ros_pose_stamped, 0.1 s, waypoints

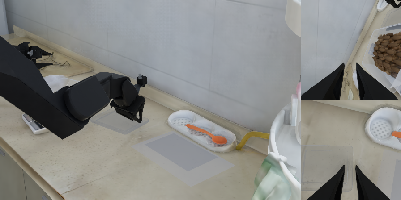R 588 -45 36, 49 13 -86, 25 -97 0, 27. L 418 212 208, 98 2 -21, -19 -38 -91, 29. Camera -137 -1043 621, 57 72 -39, 79 -62 0
right_pose: {position: {x: 0.5880, y: -0.0452, z: 0.0361}, orientation: {x: -0.957, y: -0.123, z: -0.260, w: 0.034}}
right_gripper: {position: 0.0267}
left_pose: {position: {x: 0.4183, y: 0.2121, z: 0.2077}, orientation: {x: -0.650, y: 0.429, z: -0.517, w: 0.356}}
left_gripper: {position: 0.0291}

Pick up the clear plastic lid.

right_pose: {position: {x: 0.5896, y: -0.0501, z: 0.0210}, orientation: {x: -0.958, y: -0.120, z: -0.259, w: 0.030}}
right_gripper: {position: 0.0282}
left_pose: {position: {x: 0.4184, y: 0.2121, z: 0.2076}, orientation: {x: -0.654, y: 0.427, z: -0.515, w: 0.354}}
left_gripper: {position: 0.0301}
